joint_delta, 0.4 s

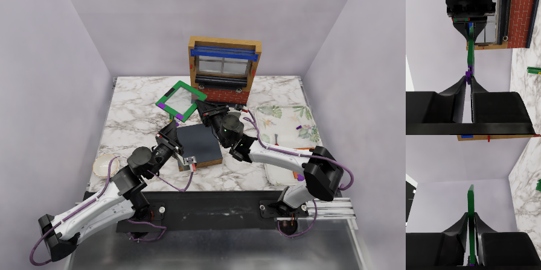R joints 54 87 55 34 33 90, 337 48 310, 93 36 2, 1 3 -100, 10. L joints -52 34 30 5 -15 93, 237 137 313, 80 -60 1, 4 3 -100, 9. Camera -167 47 949, 50 -1 -87, -2 -100 0

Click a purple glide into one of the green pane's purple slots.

R500500500500500500490 L499501498501489501491
